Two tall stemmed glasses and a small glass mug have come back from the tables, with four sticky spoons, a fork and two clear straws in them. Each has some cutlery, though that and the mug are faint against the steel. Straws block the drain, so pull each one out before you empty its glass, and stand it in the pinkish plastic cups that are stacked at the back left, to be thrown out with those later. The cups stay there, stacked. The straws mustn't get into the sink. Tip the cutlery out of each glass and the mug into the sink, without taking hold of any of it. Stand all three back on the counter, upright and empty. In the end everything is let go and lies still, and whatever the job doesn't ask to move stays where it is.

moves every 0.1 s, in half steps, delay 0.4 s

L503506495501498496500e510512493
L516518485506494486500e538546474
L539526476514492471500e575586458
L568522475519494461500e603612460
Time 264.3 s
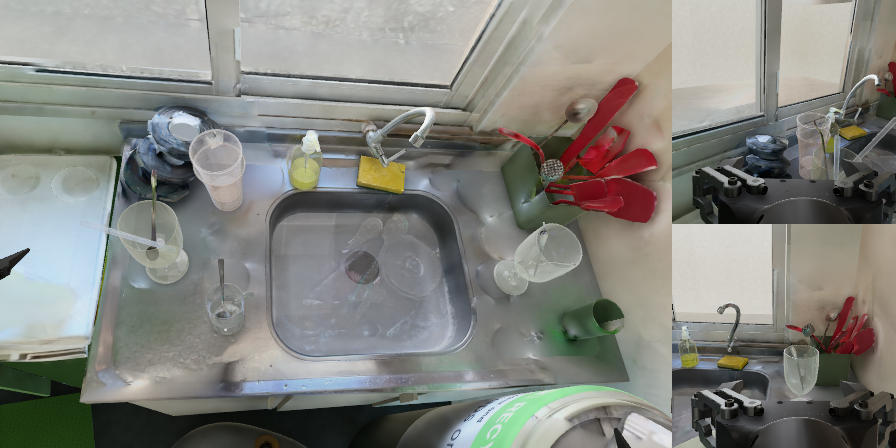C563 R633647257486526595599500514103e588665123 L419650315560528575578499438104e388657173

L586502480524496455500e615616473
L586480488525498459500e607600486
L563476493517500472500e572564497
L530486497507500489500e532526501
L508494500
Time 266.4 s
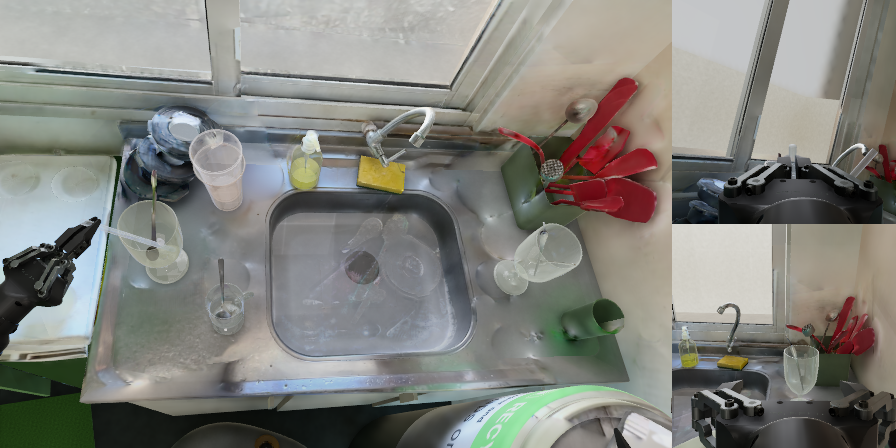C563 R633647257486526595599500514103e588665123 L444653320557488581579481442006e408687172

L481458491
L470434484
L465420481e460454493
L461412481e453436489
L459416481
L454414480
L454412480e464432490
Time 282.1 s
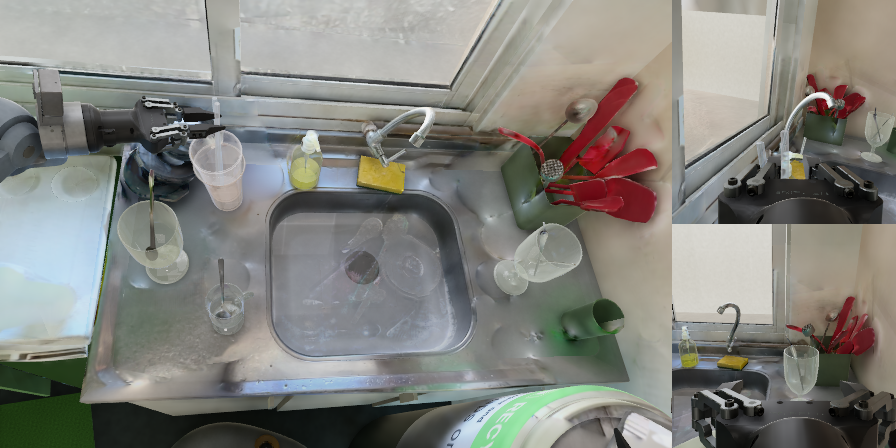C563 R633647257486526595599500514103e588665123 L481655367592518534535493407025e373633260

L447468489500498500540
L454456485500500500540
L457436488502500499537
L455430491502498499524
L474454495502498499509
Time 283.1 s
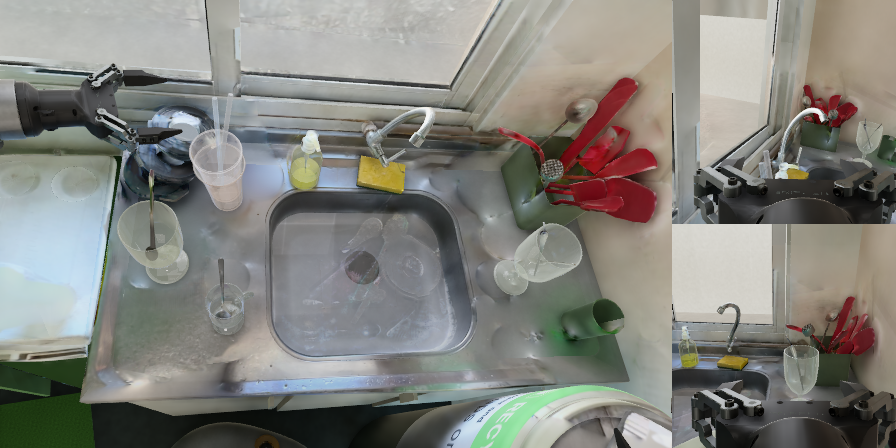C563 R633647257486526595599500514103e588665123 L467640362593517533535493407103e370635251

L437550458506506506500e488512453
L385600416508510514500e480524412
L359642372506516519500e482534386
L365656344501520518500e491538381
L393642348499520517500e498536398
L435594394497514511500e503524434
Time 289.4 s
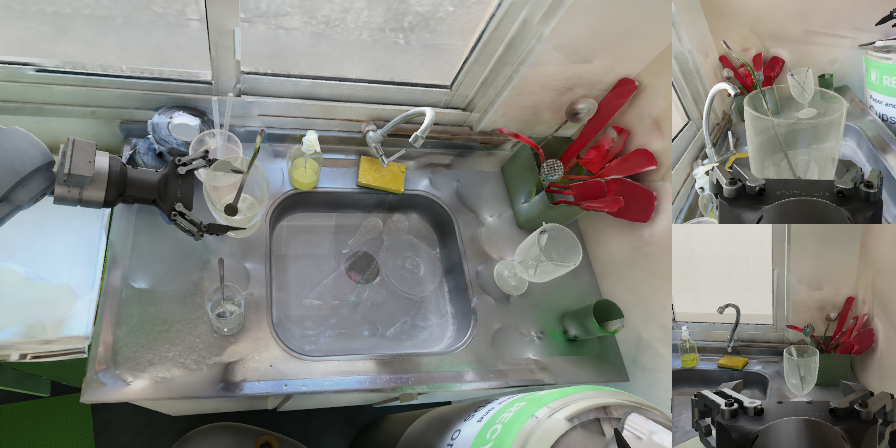C563 R633647257486526595599500514103e588665123 L497655332593535512502528404085e370634252

L564508510513506502490
L564512510514508504490
L562514512516508504490
L560518513518508505490
L560522511518510505490
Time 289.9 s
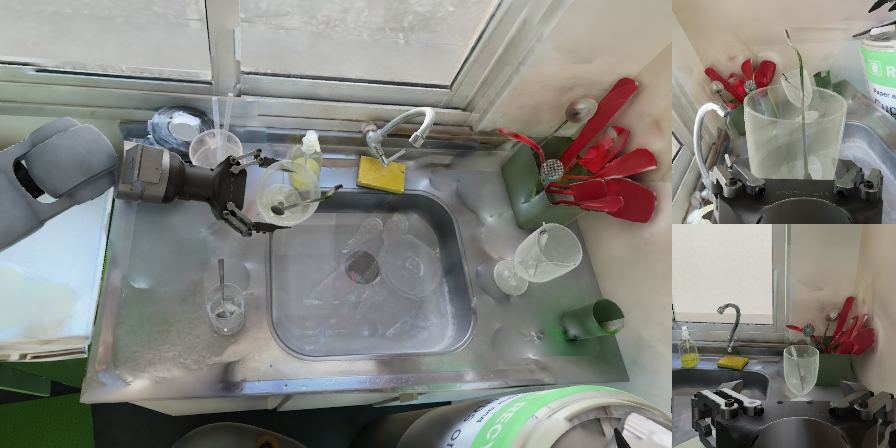C563 R633647257486526595599500514103e588665123 L514655333593536510495540408085e377628266

L557530510522510504490
L552538513524510503490
L547546511525512505490
L545550511526514505490
L543554510528514504490
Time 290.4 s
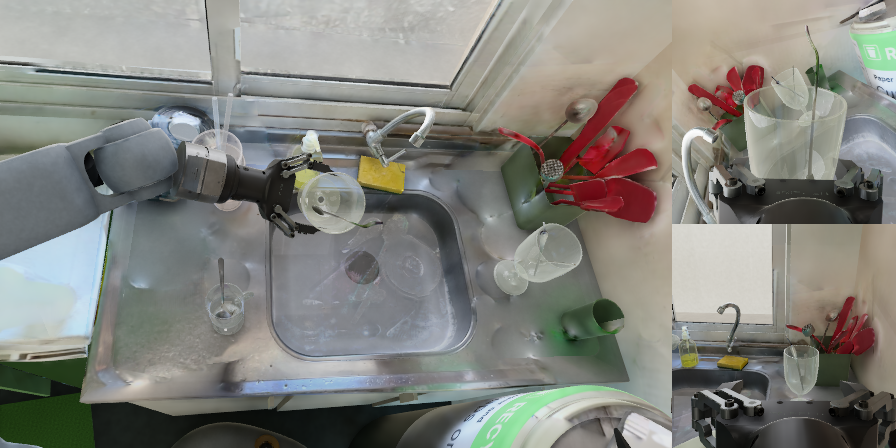C563 R633647257486526595599500514103e588665123 L531659335592537508485554417085e386623280

L541558511528514504490
L541556511528514504490
L541554511530514503490
L541554511530514503490
L543556510528514504490
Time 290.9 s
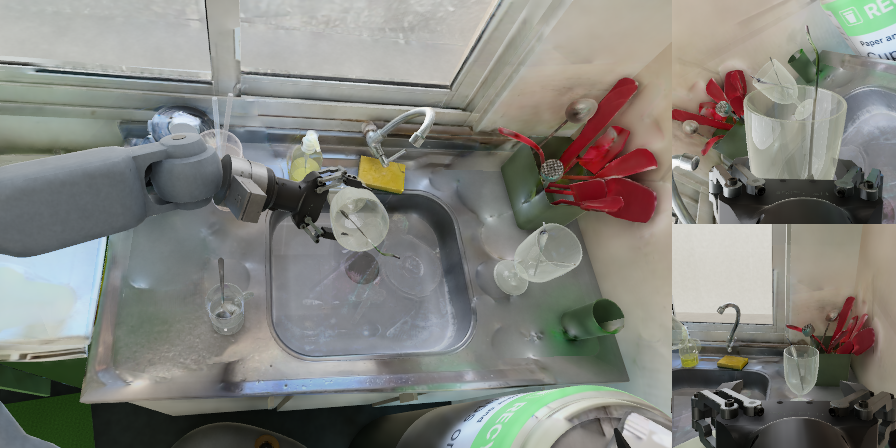C563 R633647257486526595599500514103e588665123 L544670337592539505473572437085e396622291

L543556510528512504490
L541554511528512502490
L521534508517508501490
L518530511515506502490
L525530513519508501490
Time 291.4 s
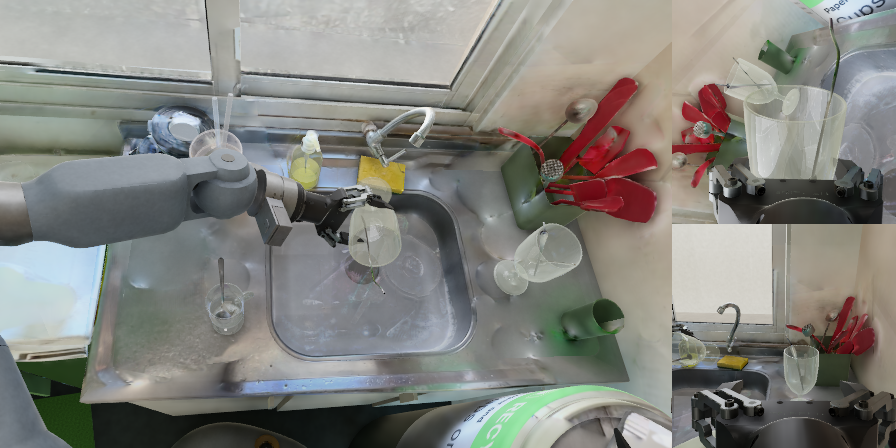C563 R633647257486526595599500514103e588665123 L556683338591540503464586464085e408625300

L526534505516508504490
L512524507509504503490
L511516509510502499490
L511518507510504499490
L510520505509504502490
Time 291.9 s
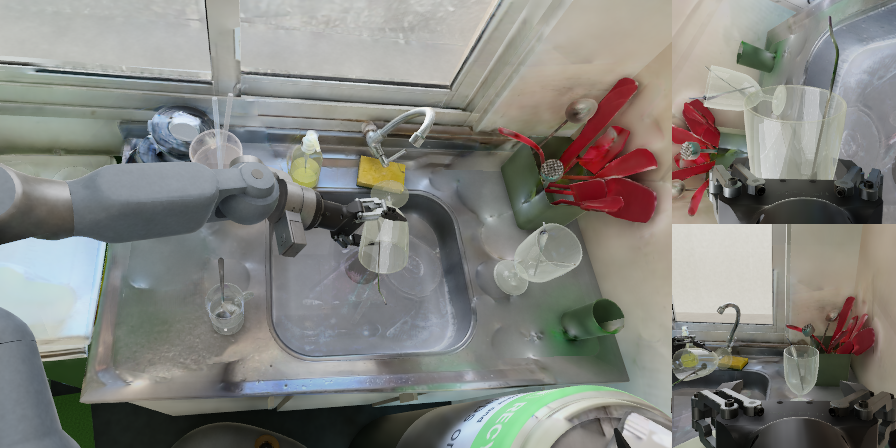C563 R633647257486526595599500514103e588665123 L563692339591541502460590483085e416628305

L509514508507502502490
L506512506506502500490
L506512505506502500490
L506514505504502501490
L508512506506502500490
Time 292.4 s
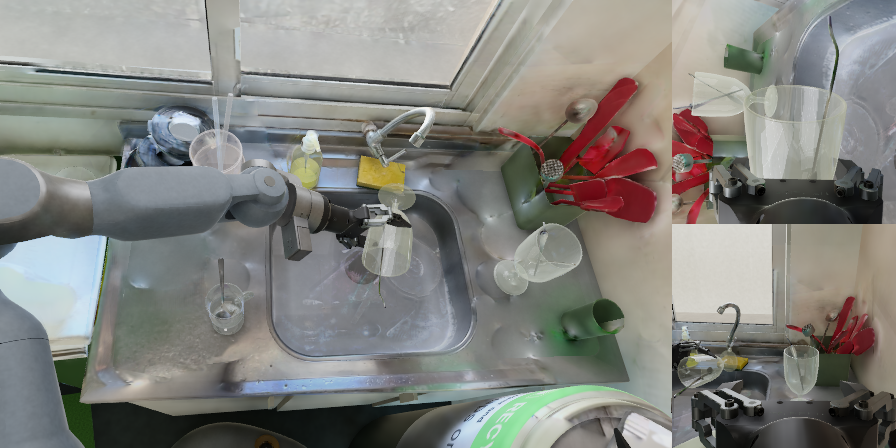C563 R633647257486526595599500514103e588665123 L567696339591542501458591492085e420629307

L506510506
L502506506529512500490
L499504504554524500490
L497502505559526503490
L500498506559526503490
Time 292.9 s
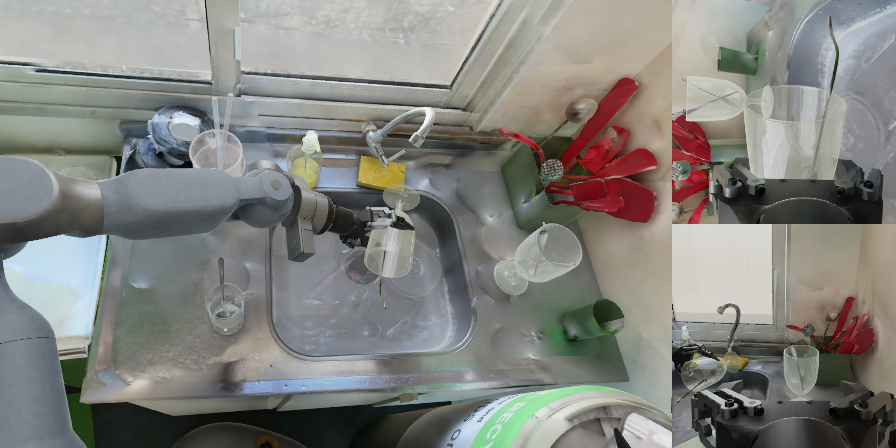C563 R633647257486526595599500514103e588665123 L569698340591542501458591497085e423630308

L501496504561526500490
L501498502561528500490
L501498502561528500490
L501498504561528500490
L499498504534514500490
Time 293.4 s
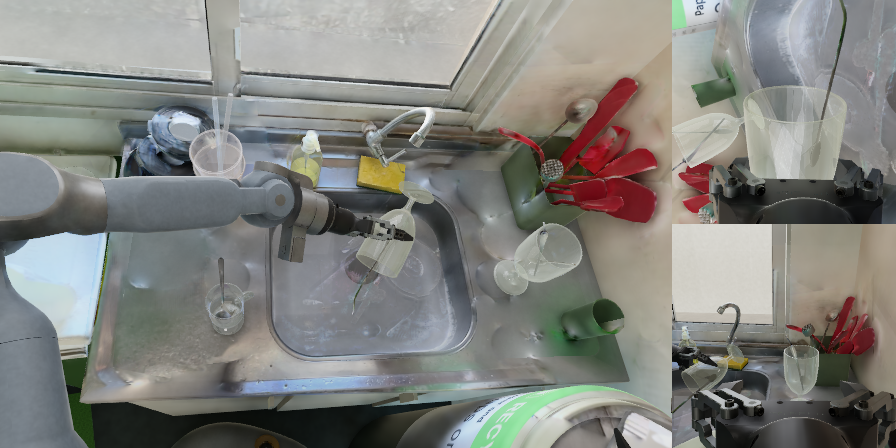C563 R633647257486526595599500514103e588665123 L569699340590543502462579548085e424627308

L499498504508502500490
L499498504
hold
hold
hold
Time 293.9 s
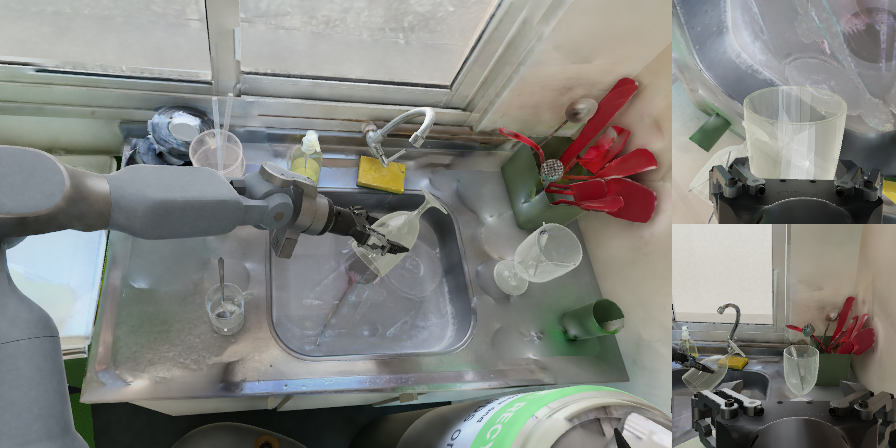C563 R633647257486526595599500514103e588665123 L569699340590543502474550583085e426624308

hold
hold
hold
hold
L500500500464484498490
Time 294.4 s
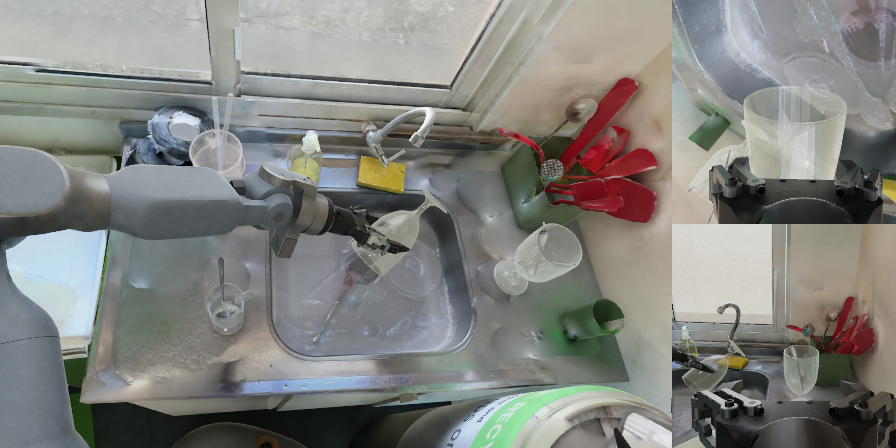C563 R633647257486526595599500514103e588665123 L569699341590543502474549583085e426624308

L500500500426466497490
L500502500416460498490
L501500498415462496490
L502500493415462496490
L501502496415462496490
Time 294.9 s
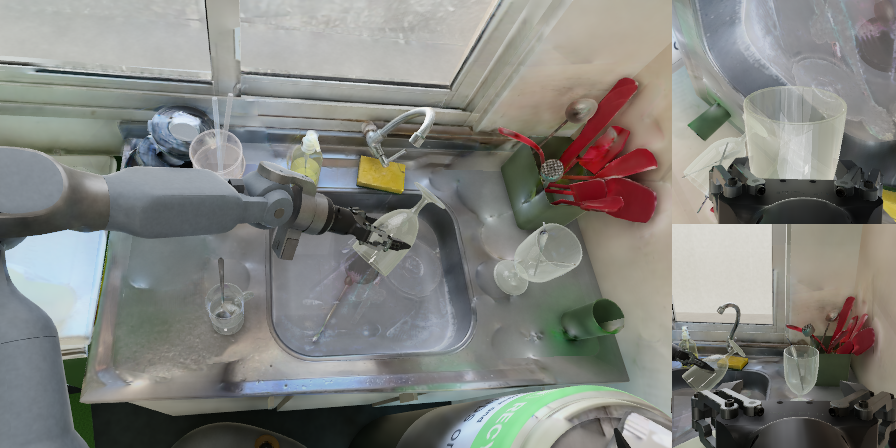C563 R633647257486526595599500514103e588665123 L568699341590543502468564570085e425625308

L502500493415462496490
L502500493415464496490
L487482491444476496490
L470464492474488497490
L464450490482490495490
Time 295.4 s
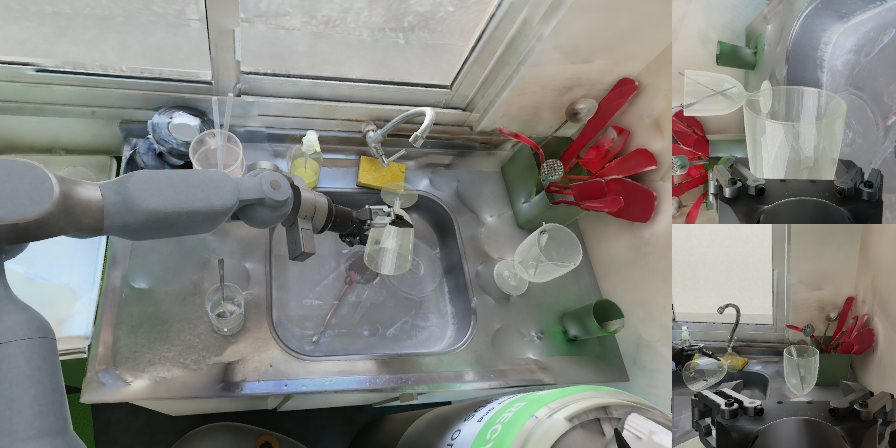C563 R633647257486526595599500514103e588665123 L568699341591542503458590488085e422631307

L465442488480492496490
L462446484478492496490
L463442488480490496490
L462444484480492496490
L464444484480492496490
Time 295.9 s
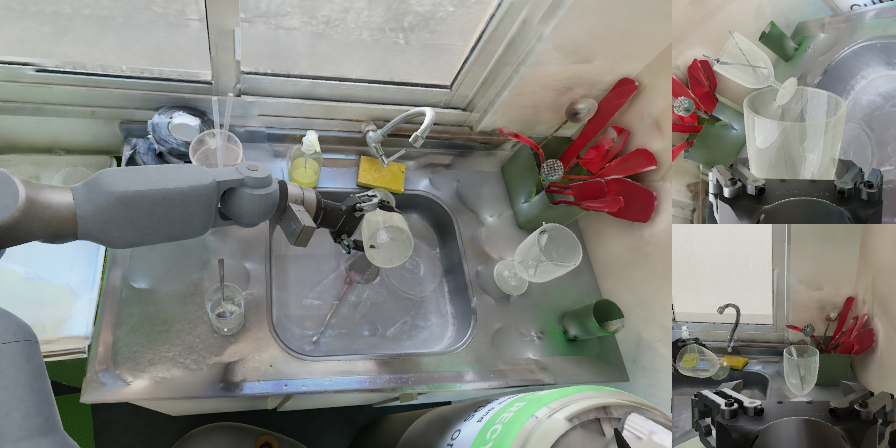C563 R633647257486526595599500514103e588665123 L562693341591542504467577446085e414632304

L463444488480490496490
L462444486480492496490
L460444487482492495490
L461444489482490495490
L460446487480490496490
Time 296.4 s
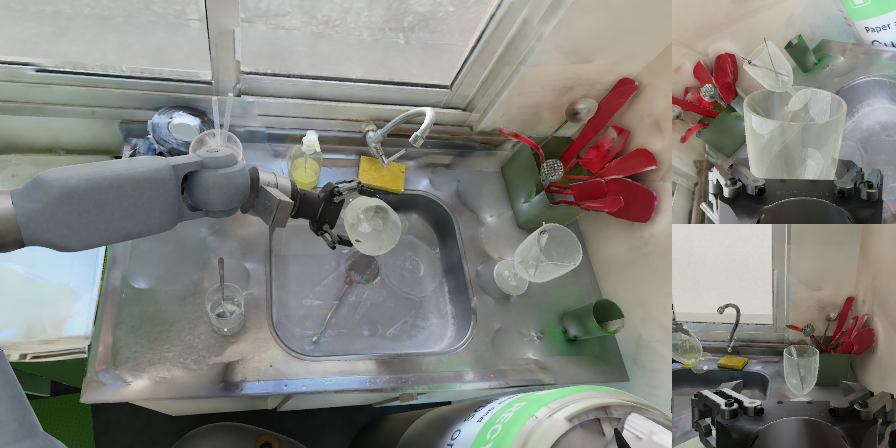C563 R633647257486526595599500514103e588665123 L551680339591540506476565428085e402628296

L460446485480492496490
L455452489482492495490
L451456490484492494490
L446464487484492494490
L445466485484494494490
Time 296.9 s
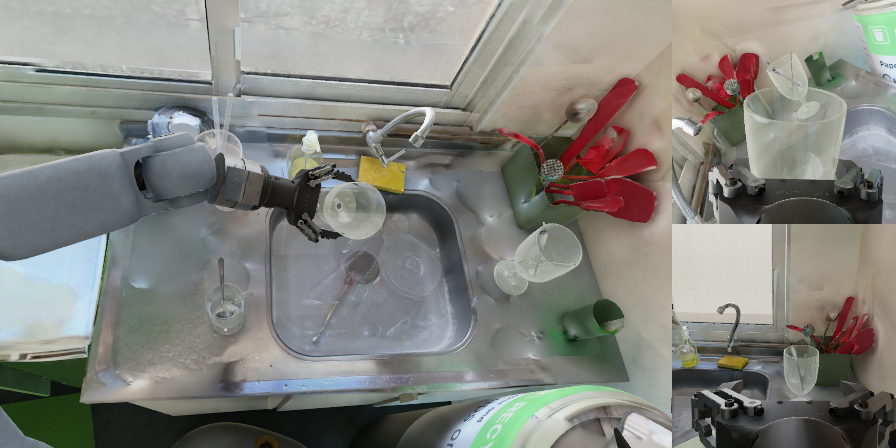C563 R633647257486526595599500514103e588665123 L539667338592540508486550415085e392626287

L443474486486494496490
L442478488488494495490
L442486486490494495490
L440490487491496497490
L439492485491496497490
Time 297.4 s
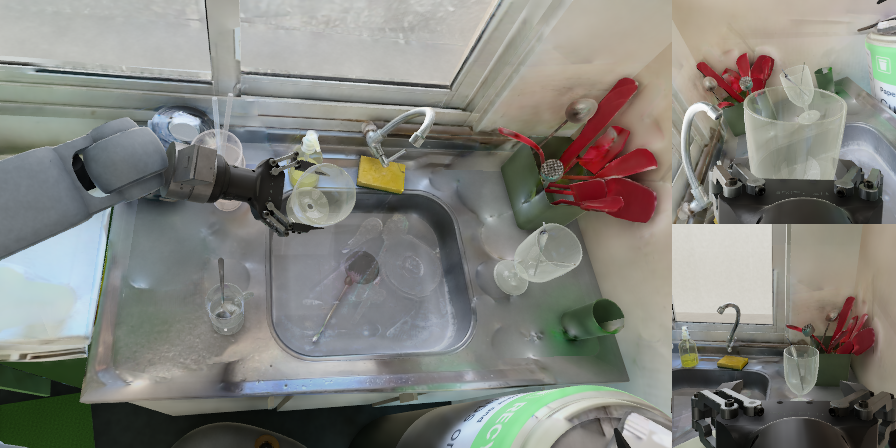C563 R633647257486526595599500514103e588665123 L525659336592538509495536407085e382627275

L440492489493496496490
L440496487493496496490
L440496489491496497490
L440496489491496497490
L438494489492494494490
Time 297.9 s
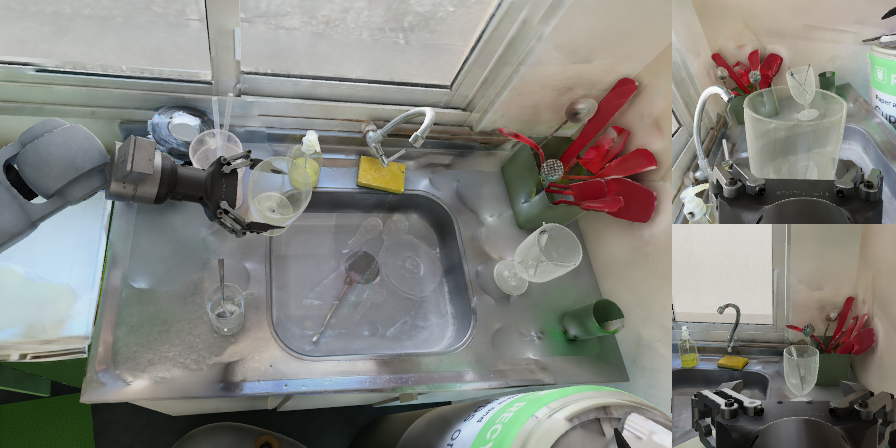C563 R633647257486526595599500514103e588665123 L508657333592537511501526404085e374631262

L437494492492494494490
L438496489491496497490
L439500491493496496490
L438504494493494496490
L439516493493496496490
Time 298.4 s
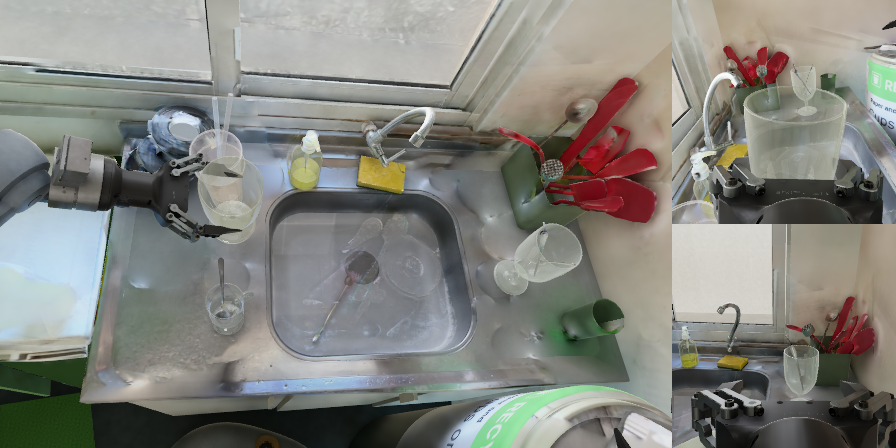C563 R633647257486526595599500514103e588665123 L491657331593535513507518402085e369636248

L443524490493496496490
L447538491493496498490
L455546491493496498490
L464554492493498498490
L470558492495498497490
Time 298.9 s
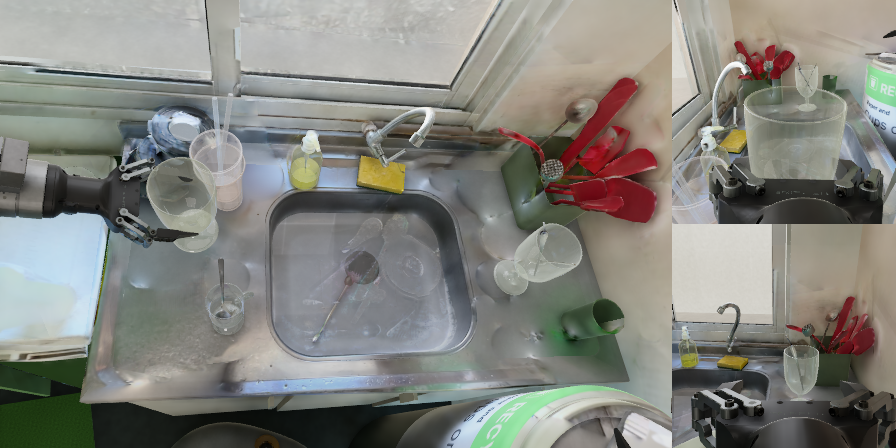C563 R633647257486526595599500514103e588665123 L475659329593534514512510401085e367639237

L475560493
L475562493496498499490
L479562494
L484564494
L493556496
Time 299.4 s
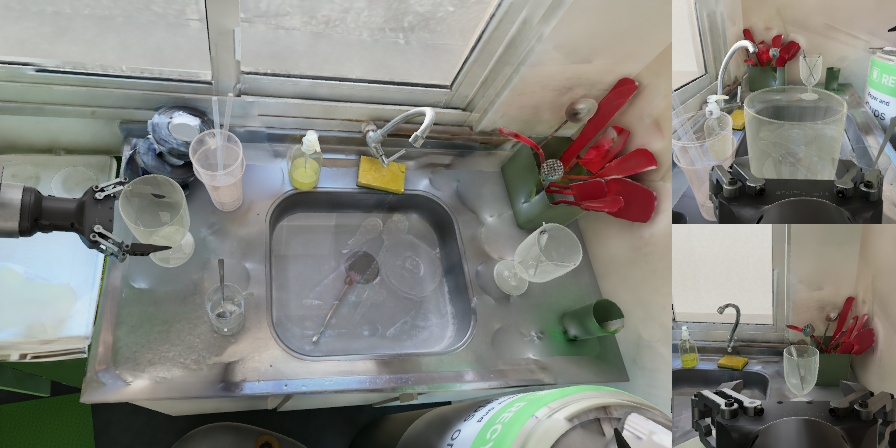C563 R633647257486526595599500514103e588665123 L465672327593533516515505401085e366640231

L499548496
L501528496
L501514496
L501504498499500498520
L501504498499500498520
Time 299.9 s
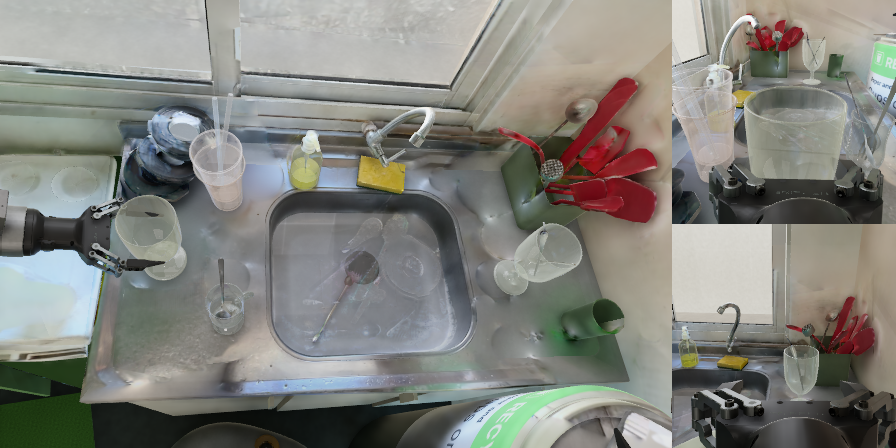C563 R633647257486526595599500514103e588665123 L461687326593534516516504401085e366639230

L501504496499502498516
L501506496498502501505
L501506496
L503504495
L503502495
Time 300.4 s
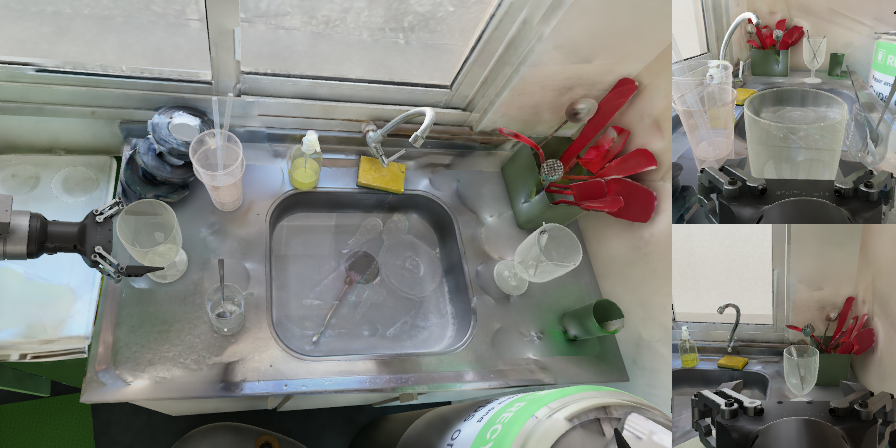C563 R633647257486526595599500514103e588665123 L461689327593533517517504401101e366639231

L483494493
L464488492
L449484499
L447480497
L449474497
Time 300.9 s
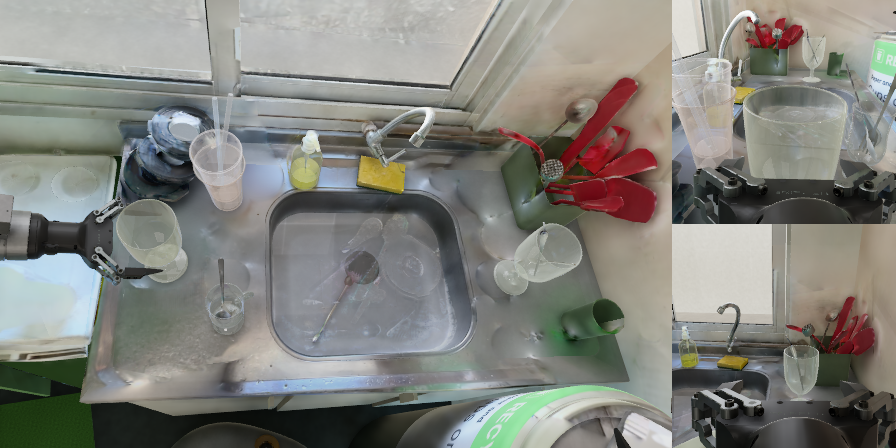C563 R633647257486526595599500514103e588665123 L461689326593533515515503401103e366639231

L451468498
L456452499
L460440500
L465434500
L465434500
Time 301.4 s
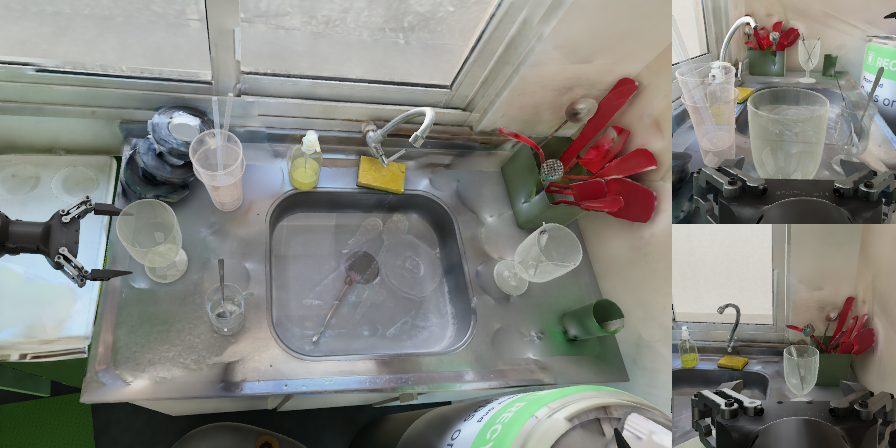C563 R633647257486526595599500514103e588665123 L450684323593533515515502401103e366640225

L478460503
L491488505
hold
hold
L498506494e501504489
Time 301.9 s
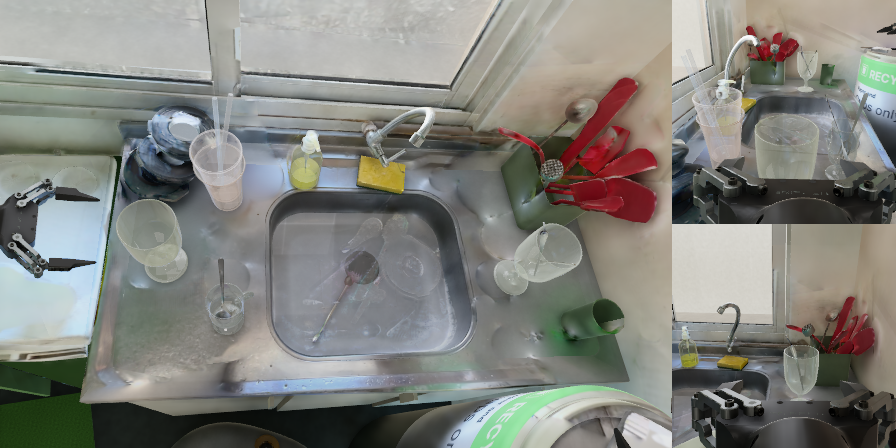C563 R633647257486526595599500514103e588665123 L441670322593533515515503401103e367642221

L497522476499494498500e505514461
L499540450499488498500e511528426
L510556428497486497500e524542399
L531556417498486494500e537554386
L555552412501486489500e553564377
L576536414504486484500e568570379
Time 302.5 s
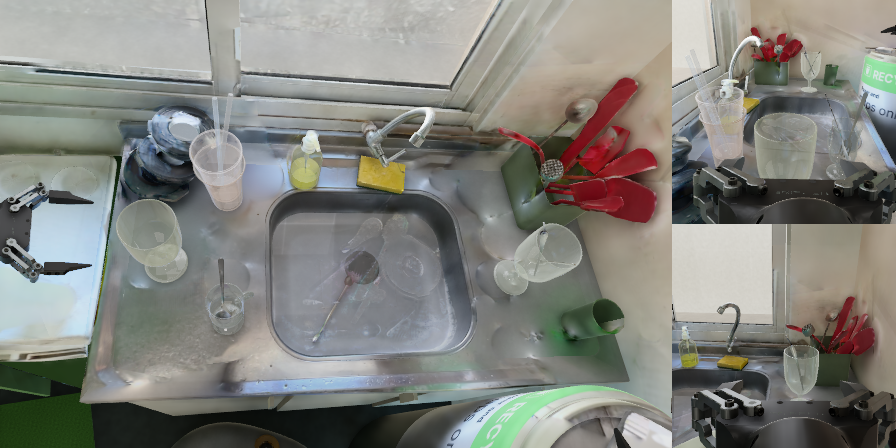C563 R633647257486526595599500514103e588665123 L439673319592533519519503402103e368645215

L592516426507488483500e579570388
L599496441509488483500e584566405
L595480456511490482500e581556423
L577474470510494484500e567544446
L549478483508496491500e541528471
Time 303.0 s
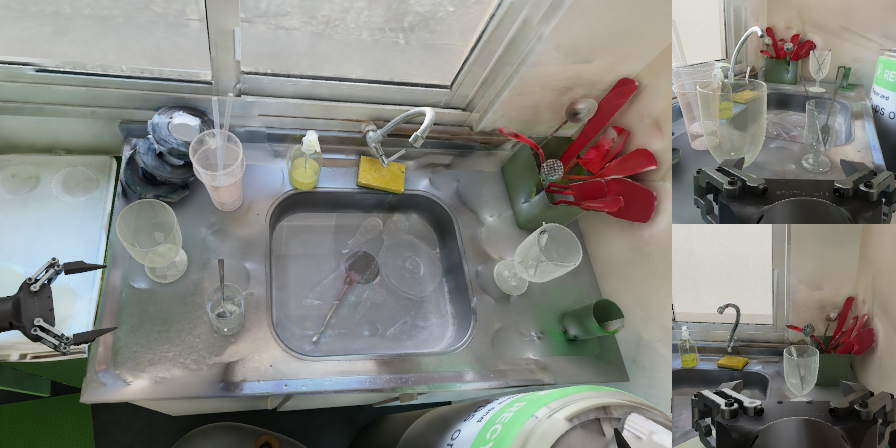C563 R633647257486526595599500514103e588665123 L449686300591526533534501406103e380659186

L521488494e517510488
L506496498
hold
hold
hold
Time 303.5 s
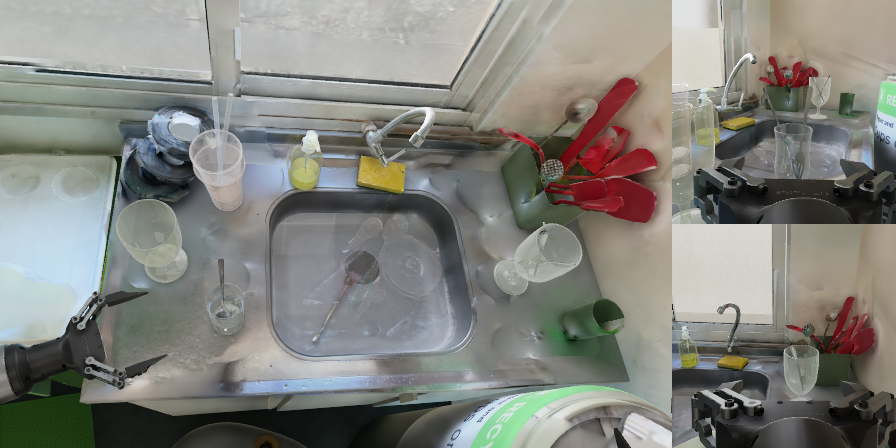C563 R633647257486526595599500514103e588665123 L466683291590513541541503409103e396670171

L519502509
L538504516
L553502517
L556502519
L558502518
L558504518
L556504519499502498481
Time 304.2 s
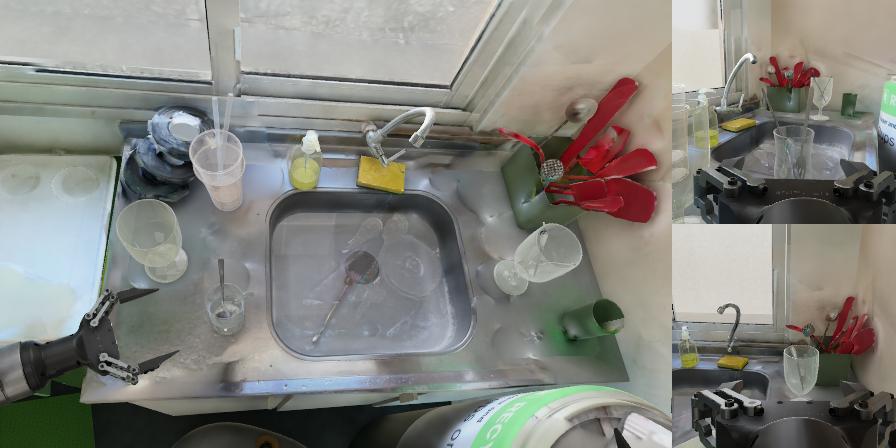C563 R633647257486526595599500514103e588665123 L471684294590513542542503409103e395672173

L554504519499502498481
L549504518500502500487
L546502515
L528500508
L511498501502500499460
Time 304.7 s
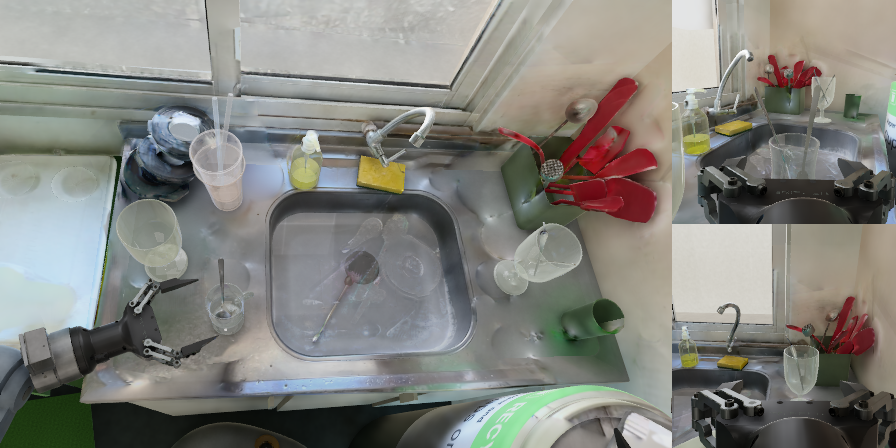C563 R633647257486526595599500514103e588665123 L484686299590513542542503409093e392677181

L502500501500500500460
L502498499500500500466
L500500500500500500483
L500500500500500500483
L500500500500500500483
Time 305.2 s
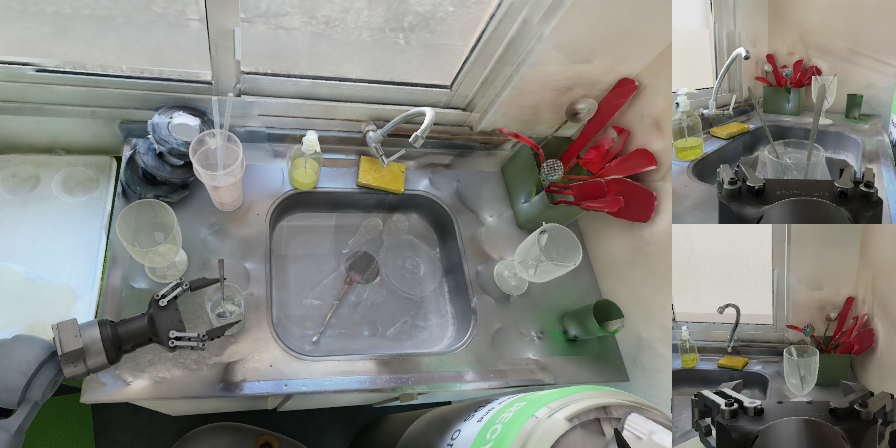C563 R633647257486526595599500514103e588665123 L492686302590513542542503409066e390681187

L500486500
L500474500
L502454499
L503444497
L503460497
L504482499
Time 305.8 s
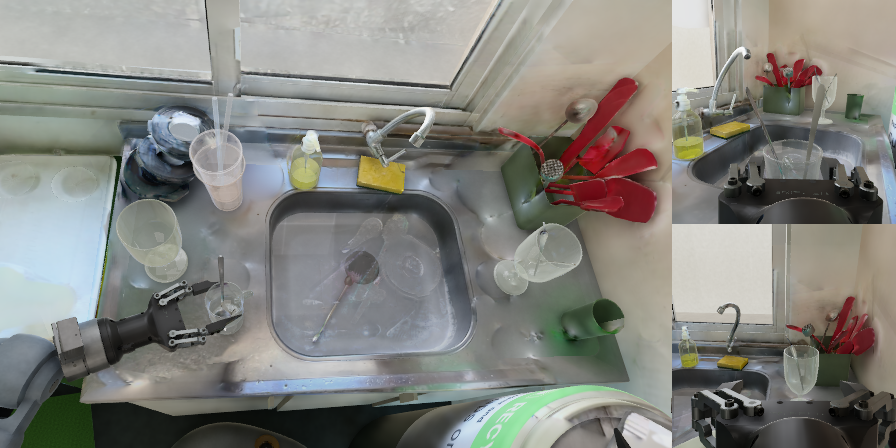C563 R633647257486526595599500514103e588665123 L491685302590513542542502409058e390681187

L501496502
L500496500
L500496500
L502496499
L500496500
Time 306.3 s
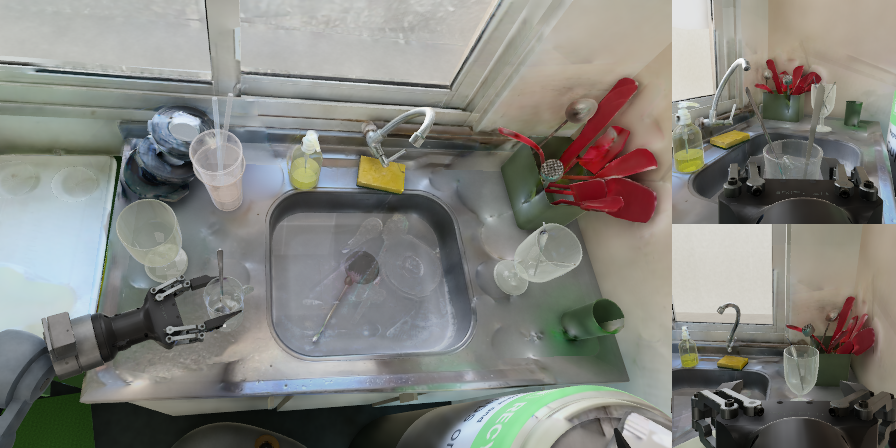C563 R633647257486526595599500514103e588665123 L492678302590513542542503409058e389680188

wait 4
L521498513507502504490
L539500524516502510490
L552498528521504513490
L557498531522504512490
L558498533522504512490
L556500533523504514490
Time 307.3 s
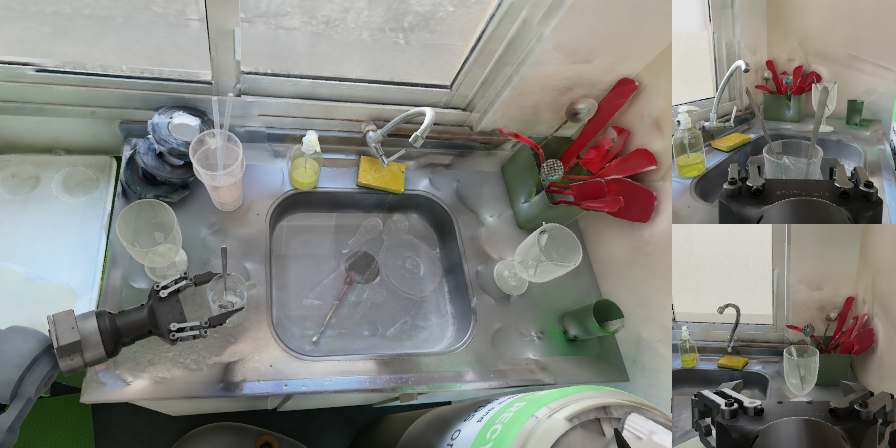C563 R633647257486526595599500514103e588665123 L494678304590514542541507409058e388681193

L555502538523504514490
L557502537521504514490
L555506536524504516490
L553508536526504515490
L551516537526504517490
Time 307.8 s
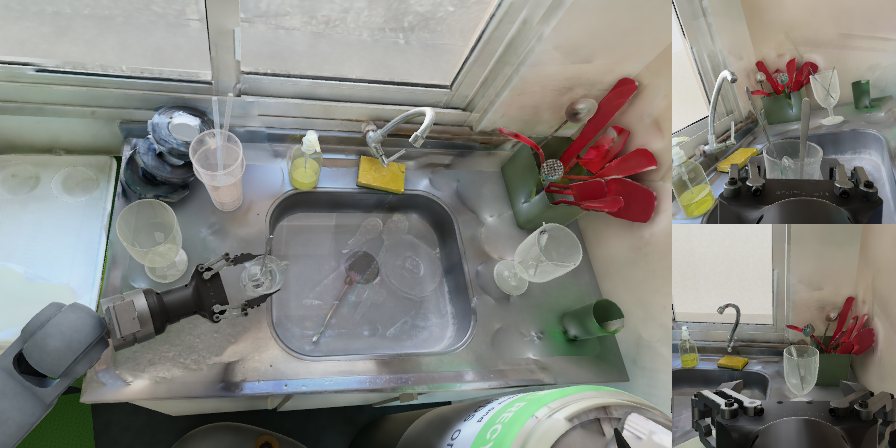C563 R633647257486526595599500514103e588665123 L508678313589516542536531412058e383684214

L551522539526506517490
L548530535529506518490
L544538535531506518490
L542544529531506518490
L536548531529506518490
